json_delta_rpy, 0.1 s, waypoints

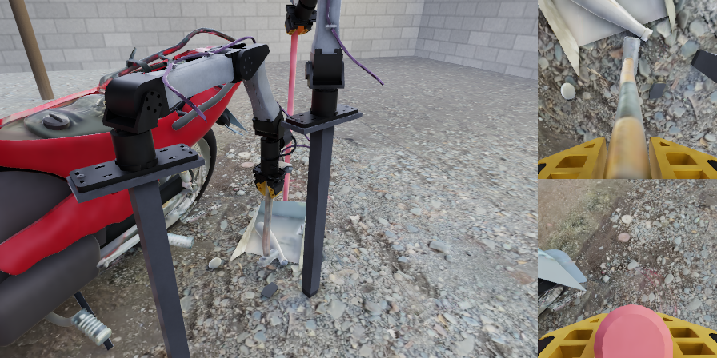R 379 -475 779, 70 -26 -67, -35 -94 -1, 23. L 175 -197 319, 3 -2 -100, -96 -29 -3, 22. Camera -531 367 853, 69 -55 -47, -62 -78 0

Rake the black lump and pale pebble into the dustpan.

{"right": {"position": {"x": -0.2, "y": -0.3, "z": 0.0}, "rotation": {"roll": 0.1, "pitch": -0.2, "yaw": 0.4}, "grip": 0.00}, "left": {"position": {"x": -9.8, "y": 6.9, "z": 14.7}, "rotation": {"roll": 0.2, "pitch": 1.6, "yaw": -48.4}, "grip": 0.00}}
